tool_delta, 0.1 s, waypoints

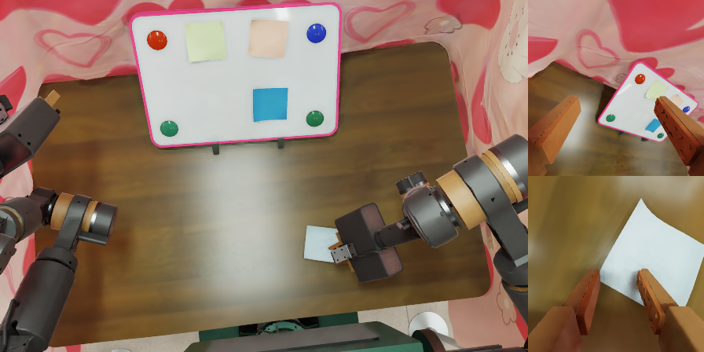R 158 1106 23, -46 87 -18, -37 0 93, 26. L -351 760 244, 11 65 75, 82 -49 30, 53. Camera 1132, 0 98 17, 100 0 0

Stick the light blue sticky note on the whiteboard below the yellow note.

R502505501500500500501 L500500500500500500499
